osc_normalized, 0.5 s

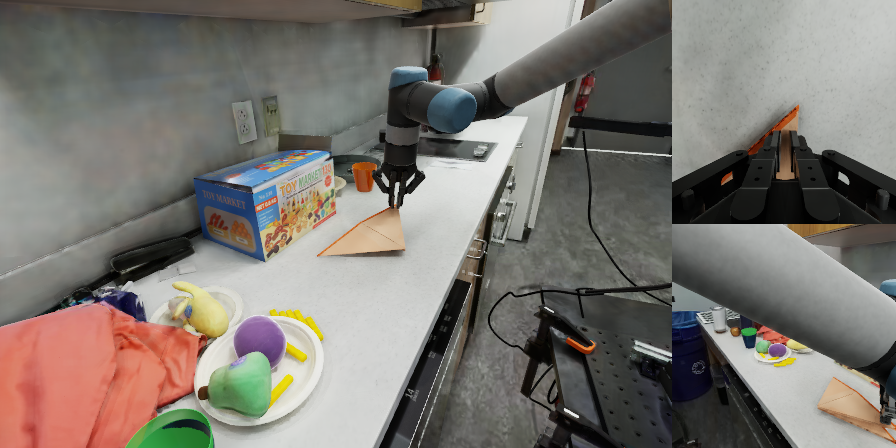R 555 -316 65, 7 -8 -99, -96 -29 -5, 8. Camera 422 457 402, 32 -83 -46, -94 -33 -5

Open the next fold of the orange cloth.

[-0.023, 0.038, 0.177, -0.114, -0.110, 0.008, 0.99]
